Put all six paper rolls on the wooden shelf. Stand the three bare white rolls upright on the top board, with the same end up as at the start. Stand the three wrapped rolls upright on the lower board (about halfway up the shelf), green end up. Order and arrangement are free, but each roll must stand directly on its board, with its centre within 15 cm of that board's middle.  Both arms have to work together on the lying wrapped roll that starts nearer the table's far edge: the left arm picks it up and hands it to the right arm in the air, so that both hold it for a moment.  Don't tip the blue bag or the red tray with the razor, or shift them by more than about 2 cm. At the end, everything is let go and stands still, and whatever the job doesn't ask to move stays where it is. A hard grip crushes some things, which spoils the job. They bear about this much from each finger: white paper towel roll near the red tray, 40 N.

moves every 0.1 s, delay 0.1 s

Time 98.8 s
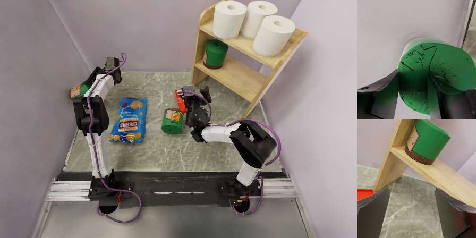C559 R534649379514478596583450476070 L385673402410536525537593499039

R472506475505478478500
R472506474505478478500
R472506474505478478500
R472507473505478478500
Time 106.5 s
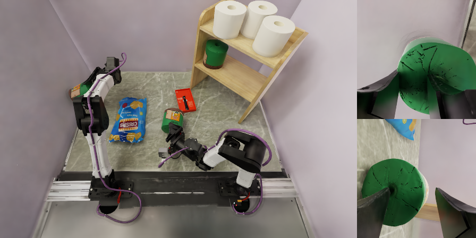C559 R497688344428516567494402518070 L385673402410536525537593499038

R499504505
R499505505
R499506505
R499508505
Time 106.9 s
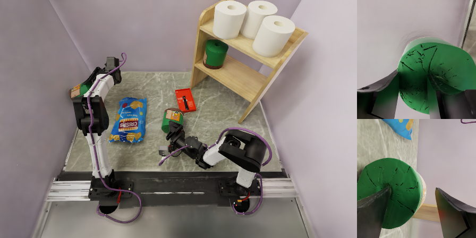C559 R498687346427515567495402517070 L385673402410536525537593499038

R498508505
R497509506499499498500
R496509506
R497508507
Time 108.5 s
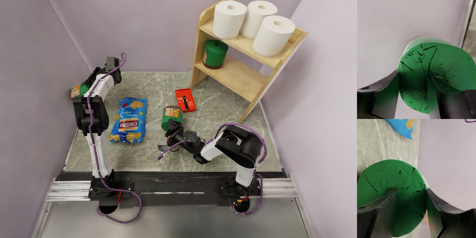C559 R496689352427517567494402518038 L385673402410536525537593499038

R500502501500500500463
R500502501500500500463
R500502500500500500463
R500489500
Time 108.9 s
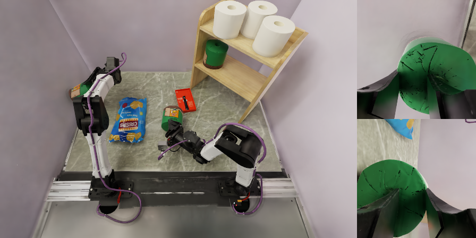C559 R496689352427517567493402518037 L385673402410536525537593499038

R500477500
R501460500
R501443500
R500437500501500503490
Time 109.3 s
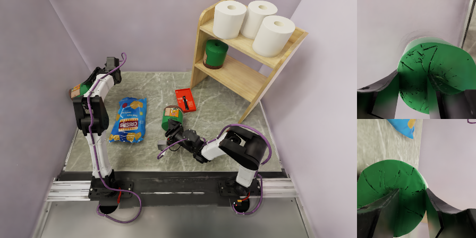C559 R496685352428521566490402520037 L385673402410536525537593499038

R499440500502500504490
R500464499
R502484499
R502492499
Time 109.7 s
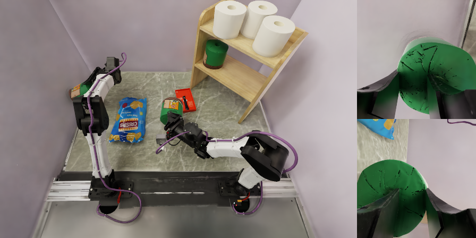C559 R496672352428518567492402518037 L385673402410536525537593499038

R501488499
R500483499502500503490
R500481499502500504490
R499480500503500505490
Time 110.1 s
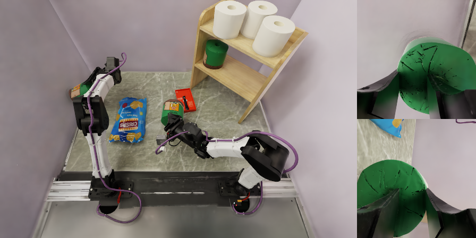C559 R496675352428522566489403520037 L385673402410536525537593499038

R499481501503500505490
R499486501502500504490
R499492501
R499496500
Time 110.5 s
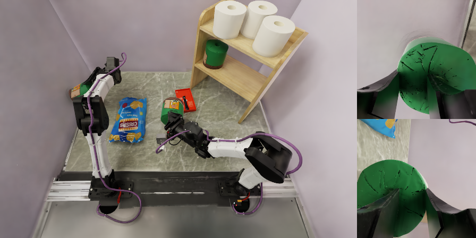C559 R496671352428519567492402519037 L385673402410536525537593499038

R499497500
R499497500
R499498500
R499498500
hold
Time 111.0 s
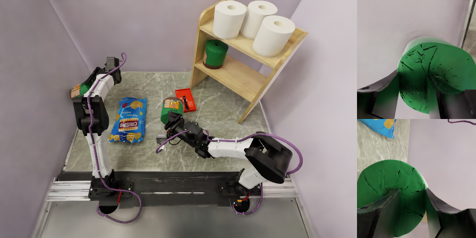C559 R496670352428518567493402518037 L385673402410536525537593499037

hold
hold
hold
hold
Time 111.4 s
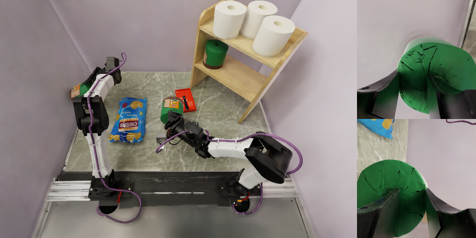C559 R496669352427517567493402518037 L385673402410536525537593499037

R507497503499503504490
R513492506499506508490
R522485509498510514490
R530481511497514518490
R535480512496517521490
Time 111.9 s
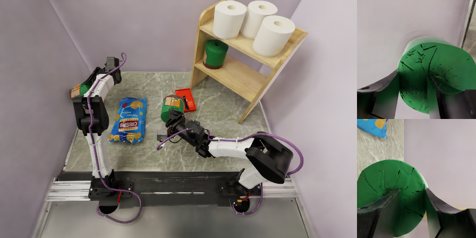C559 R499664355430509571505402518037 L385673402410536525537593499037

R537484511495518522490
R537489511494518522490
R537492510493518522490
R538493510493518522490
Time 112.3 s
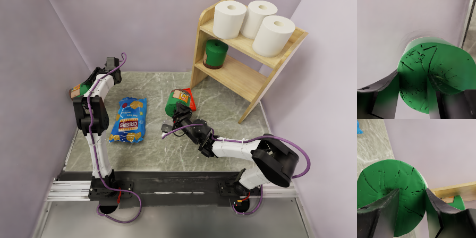C559 R507656359441497581530406518037 L385673402410536525537593499037

R537492510493518523490
R537493509493518523490
R536495509493518522490
R535496509493518522490 L515499494500504501490
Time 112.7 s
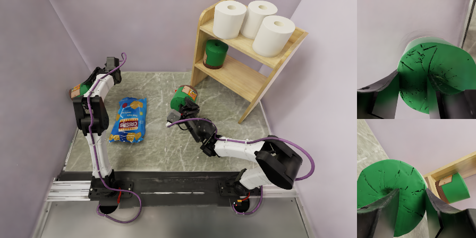C559 R516650362457488589554417515037 L385673402410536525537593499037

R533495509493518522490 L529498489500508502490
R525497507494514517490 L528497489500507502490
R521495506495512515490 L537488492503510503490
R519493505496510514490 L539484495506511503490
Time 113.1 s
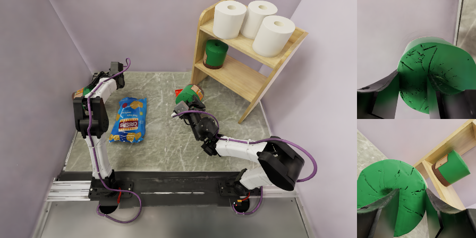C559 R522648364471486595568428510037 L390675399411536529536593493037

R520494506496511514490 L542489487503512504490
R516497505496509510490 L533489491503509504490
R515500505495509509490 L534489492504509505490
R515502505494509509490 L535490490503509505490
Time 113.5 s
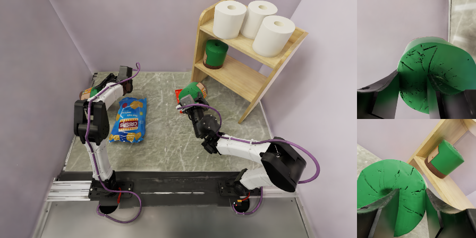C559 R528643366484483597579439503037 L404672396415534541533594490037

R517502506493510510490 L539492484502510506490
R514504505494508507490 L534490488502508505490
R514505505493508507490 L535489489503508505490
R514506505493508508490 L534489488503508505490
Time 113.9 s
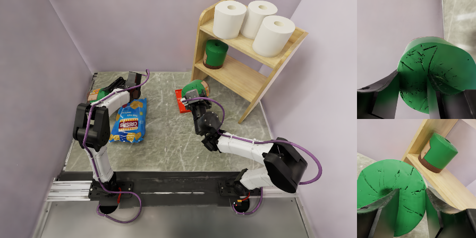C559 R532640367494483598586449497037 L415671392420532550529595487037

R516505506492509509490 L538492483502510506490
R514505504493508507490 L533493486502508505490
R514505504493508507490 L534492487503508504490
R514506504493508508490 L534492487503508505490
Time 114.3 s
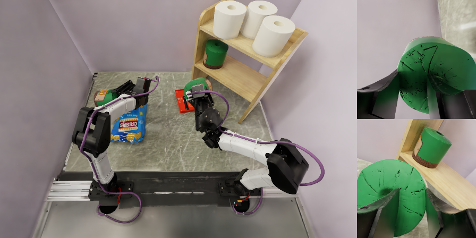C559 R536637369503484599591460490037 L427670388425529559524596484037

R516505506493509509490 L538494483501509506490
R513506504493508506490 L533495485501508505490
R514506504493508507490 L533495486502508504490
R514506504493508507490 L532496484501507504490
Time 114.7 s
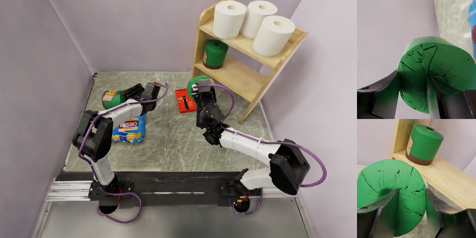C559 R540635371513487598594470483037 L439669384431527567520596482037

R516505505492509509490 L537497482501509505490
R513506504493507507490 L532498485501507505490
R514506504492508507490 L532501483500507505490
R515507504492508507490 L531501483501506505490
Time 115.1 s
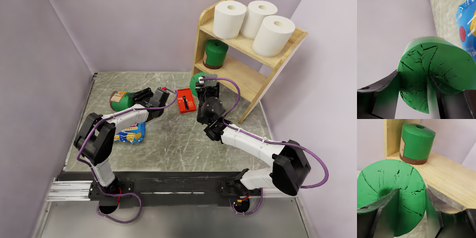C559 R544631372521490597595481477037 L450669380438525574515597480037

R516506505492509508490 L536502481501507505490
R514508503492507506490 L531503483500506505490
R514509503492507507490 L531507482500506504490
R514509503491507507490 L530509483500505505490
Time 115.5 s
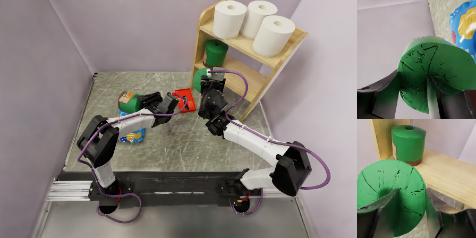C559 R548628374529493595595491471037 L460668376444523579511597480037

R517506504491509509490 L536510481500506505490
R514508503492507506490 L531511485500505505490
R515510503491508506490 L533513486500505505490
R516514504490508506490 L533514487501504505490
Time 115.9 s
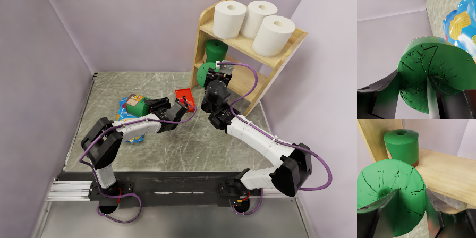C559 R552624376535498593593502465037 L471669371450522584508597479037

R519511506490509508490 L540514485501505505490
R515513505491508506490 L534513487501505505490
R515518508490508503490 L533514486501505505490
R513524511489509500490 L531515486501504505490
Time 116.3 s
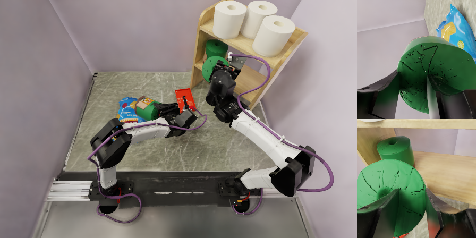C559 R558618377542502591590514458037 L482672367457522588505597478037

R514523515490509499490 L538516485502505505490
R511522512491508498490 L533515486501504505490
R514523512491509497490 L533516485501504505490
R514522513491509497490 L532515485502504506490
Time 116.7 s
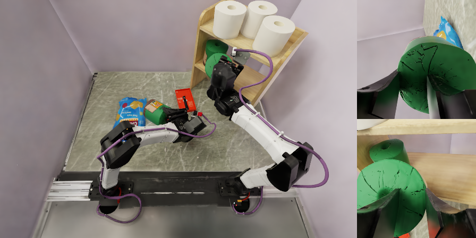C559 R561618380548505588586517452037 L493675364463521590502597478037

R516522516492510497490 L536515484502505506490
R512524513491508496490 L529515485502504506490
R514525513491509496490 L531515485502504506490
R515524514491510496490 L531514486502504506490
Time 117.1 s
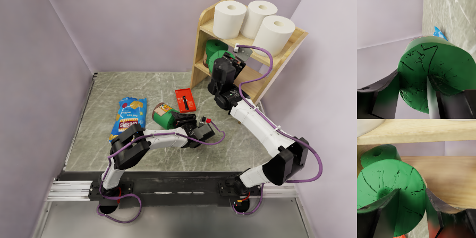C559 R566619385555506583582517445037 L505678359470521593500597478037

R517523516492511496490 L537515485503505506490
R513523513492509496490 L530515485502505506490
R515524514492509496490 L531517484502505507490
R514520516493509497490 L530517485502505507490
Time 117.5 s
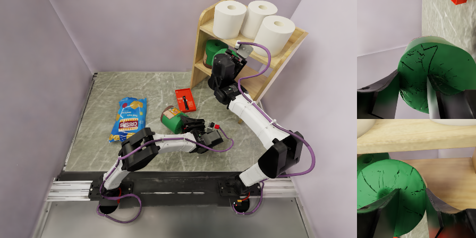C559 R569620389560507580578516440037 L515681356475521595497598478037

R515518518494509498490 L532518487503505506490
R511518514494508498490 L524517488503504507490
R512523513494507498490 L517519490503502506490
R511524514494506498490 L512519494503501506490
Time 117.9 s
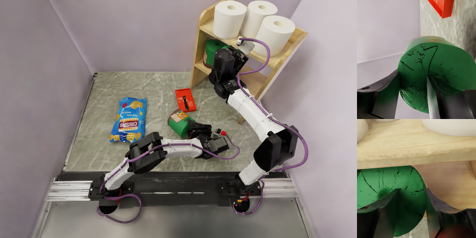C559 R573620394565507576574517435037 L524685352481520596495597478037

R511525515494505498490 L510520496503500505490
R508523514495504498490 L506518496503500505490
R506524510494503498490 L505517496503500505490
R503523508494502498490 L503515496503500504490
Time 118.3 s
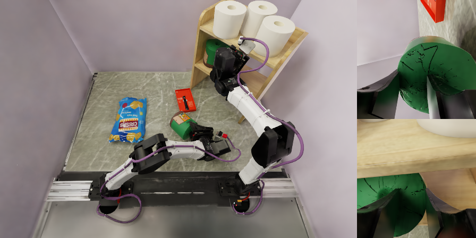C559 R577623397569507572571516431037 L527689351481520596493597478037

R503524507493502498490 L502516497503500504490
R503526507493501497490 L501518497503500505490
R503528507493501497490 L500520496503500506490
R504529507493501497490 L499522496503499507490
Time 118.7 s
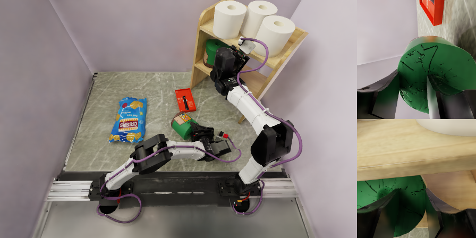C559 R577623398569507572570517431037 L528690352482520596496598479037

R502530506492500497490 L498521495502499507490
R500532506491500497490 L497518495502499507490
R498533505489500496490 L498517496501500506490
R498533504489500496490 L498516496500500506490
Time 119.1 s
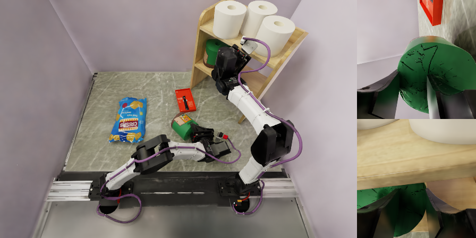C559 R579622399570506571569519430037 L528691351481518597495598481037

R498532504489500496490 L498516496500500506490
R499532504490499496490 L498516496500500505490
R499530503490499496490 L498515497500500505490
R499525502491500497490 L499514498499500504490
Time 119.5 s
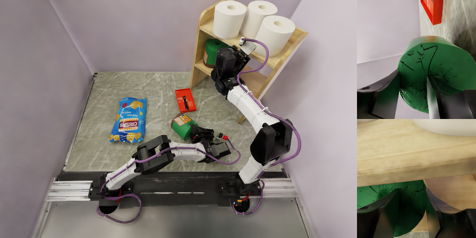C559 R579626399570507571569516430036 L528692351481516597493598483037

R499511500495500498490 L499512499498501502490
R500510500495500498490 L499511501497501501490
R500509500495500498490 L499509501496501500490
R501508500496500499490 L499509501496501500490
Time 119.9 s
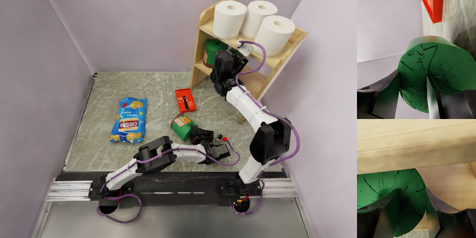C559 R579628400570508571569514429036 L527693350480513597490598485037

R500508500496500499490 L500508501496501500490
R500508500496500498490 L500508500496501500490
R500507500496500498490 L500507500497501500490
R500507500497500499490 L501507500497501500490
R500506500497500499490 L501507500
R500506500497500499490 L501506500
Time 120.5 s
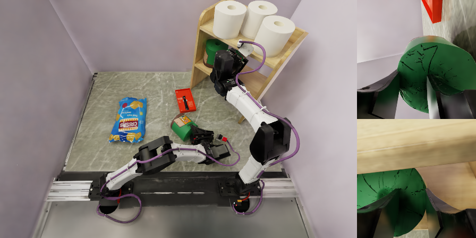C559 R579628400570508570569514429036 L527693350480514597490598484037

R500506500497500499490 L501506500
R500506500497500498490 L501506500
R500506500497500498490 L501506500
R500506500497500498490 L501505500
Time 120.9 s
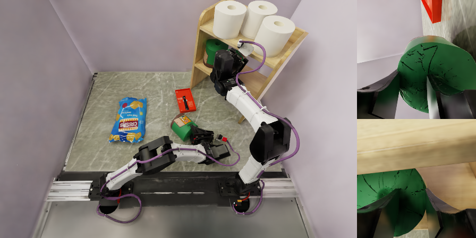C559 R579628400571509570569514429036 L527693350480514597490598484037

R500506500497500499490 L501505500
R500506500497500499490 L501505500
R500506500497500499490 L501505500
R500505500 L501505500
R500505500 L501505500
R500505500 L501505500
R500506500 L501505500
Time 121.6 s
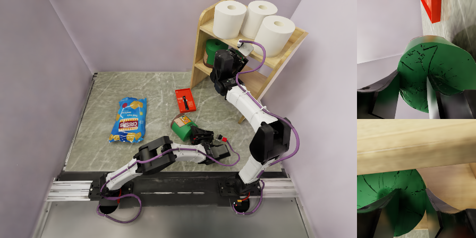C559 R579628400571509570569514429036 L527693350480514597489598484037

R500506500 L501505500
R500505500 L501502500
R500505500 L501500500
R500505500498500499521 L501499500499501499521
R500506500498500499521 L501500500499501498521
R500505500498500499520 L501500501499500498520
R500504500 L499493502
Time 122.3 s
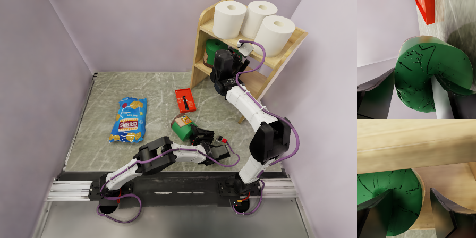C559 R579629400571509570569513429056 L528695350482518597489597479056

R500503500 L498491502503498499500
R500503500 L499490502504498499500
R500502500 L499490502504498499500
R499496497500499500507 L503489498504498499507
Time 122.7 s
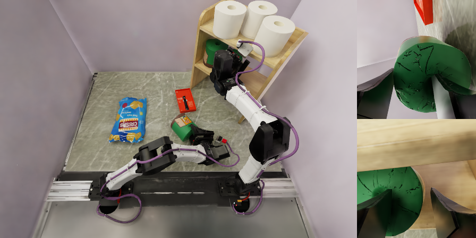C559 R579629400571509570569512429056 L528696349482519596489597479056

R498492496500499500507 L507488494503499499507
R498489494500499500505 L509488492503499499505
R498487494 L508490491504499499500
R498484493500500500506 L508489490504500499506
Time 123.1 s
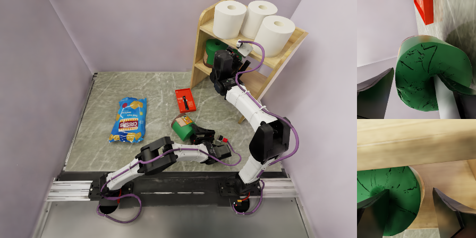C559 R579629400571510570569511429062 L529695350480520596490597478062

R497482492501500500506 L509488488504501500506
R497480492 L510487486504501500505
R495477492503499501500 L511487485504501500500
R496476492504499501500 L510486487504501500500
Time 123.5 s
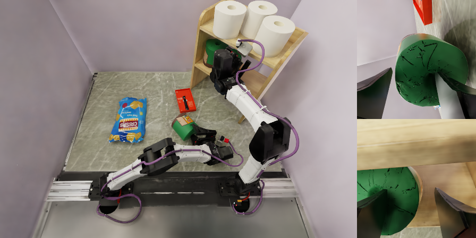C559 R579629399571511570569508428068 L531696348480521596491597477068

R496476493505500502500 L506484490505501500500
R497476494506500502500 L504483493505501500500
R498475494506500502500 L504483495505501500500
R498475495507500503500 L505483496505501500500
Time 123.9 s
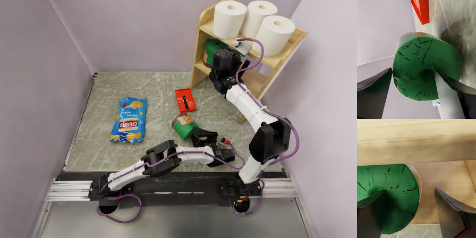C559 R578629399570512570570505429068 L531696346479521596490597477068

R498475495507500503500 L505483496506501500500
R499476495508500503500 L505483496506501500500
R499477496508500503500 L505483497506501499500
R500478497509501503500 L504484498506501499500
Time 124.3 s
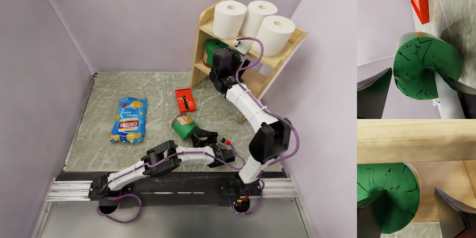C559 R578629398570513570570503429068 L532695345480521596490597477068

R500478497509501503500 L502486500505500500500
R500479497509501504500 L500488501504500500500
R501480497509501504500 L500491502
R501482498508501503500 L499494501
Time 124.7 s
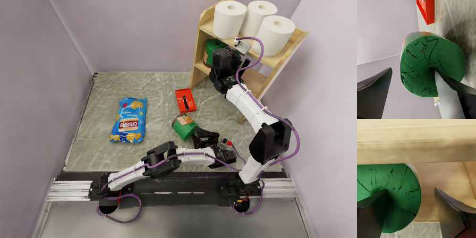C559 R577628398570513570571504429068 L532693345480517597490598480068

R501487499506501503500 L499496501
R500494501504501502500 L499497501
R499501502 L499497501
R499505502 L499498500
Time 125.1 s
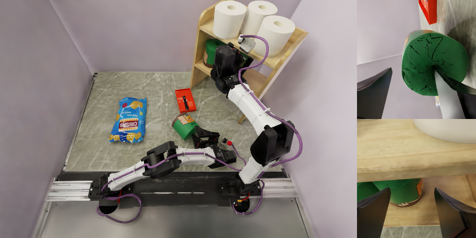C559 R578623397571509570569511429068 L533693345480516597489598481068

R499506502 L499497500
R499506502 L499497501
R499506502 L499497500
R499506502 L499497500
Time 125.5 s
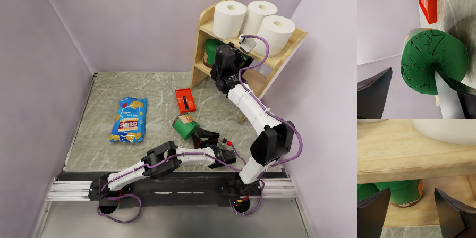C559 R578622397571509570569512429068 L532693345481516597489598481068

R499506501 L500499501
R499506501
R499506501
R499506501 L500502500
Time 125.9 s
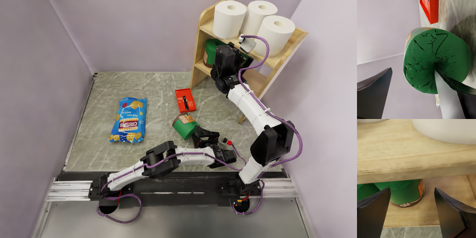C559 R578622397571509570569512429068 L532692345481516597490598482068

R499506501 L502502498495500497500
R499506501 L503502496491500493500
R499506501 L505502494484500489500
R500506501 L506500491480499484500
R500505501 L502494486477499482500
R500505501 L496491482475498480500
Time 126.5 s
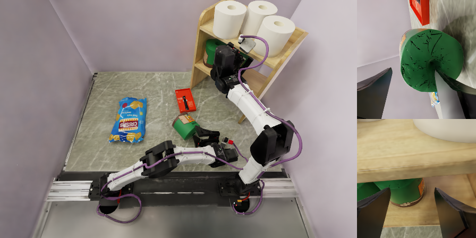C559 R578623397571509570569512429068 L533692344482529594497595470068

R500504501 L491490477474498481500
R500502500 L487492474473497482500
L485498475472497484500
L483503477472497485500
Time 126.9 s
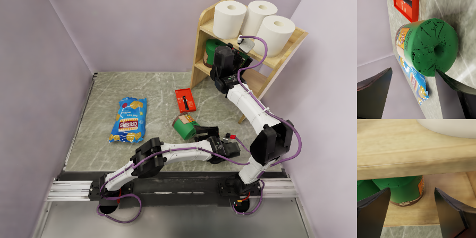C559 R578624397571510570569511429068 L532685339490550586516586451068

L482506482472495485500
L481505488472494484500
L482504496473492483500
L482505500474491483500
